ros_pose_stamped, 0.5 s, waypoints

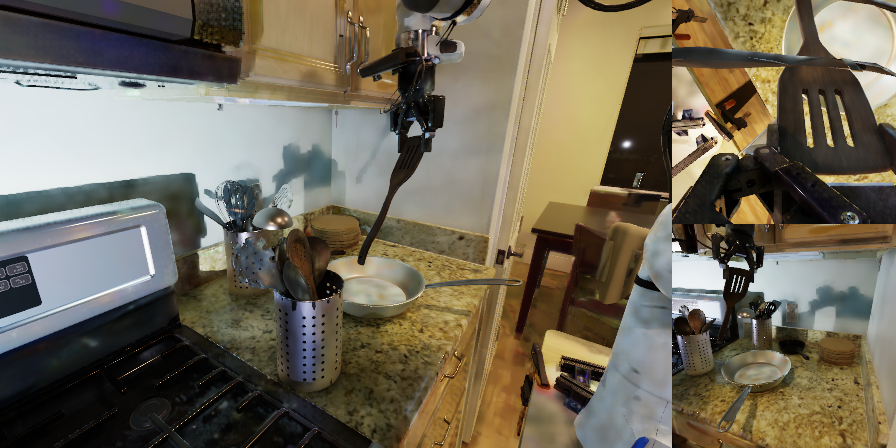R 438 -90 384, -9 7 -99, 90 -42 -11, 73. Camera 120 567 452, 59 -74 -31, -78 -63 2
pose: {position: {x: 0.4377, y: -0.0901, z: 0.3845}, orientation: {x: -0.841, y: -0.538, z: 0.022, w: 0.053}}
gripper: {position: 0.0728}

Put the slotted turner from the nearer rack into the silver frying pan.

pose: {position: {x: 0.4233, y: -0.2004, z: 0.2104}, orientation: {x: -0.857, y: -0.444, z: -0.234, w: 0.120}}
gripper: {position: 0.0328}
